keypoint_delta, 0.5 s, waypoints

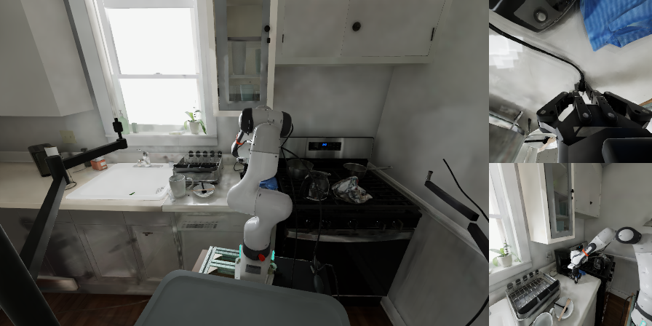R 8 685 1196, -15 98 -14, 67 0 -74, 25. Camera 705, 0 39 92, 100 0 0

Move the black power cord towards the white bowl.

R478489502521502490486502525
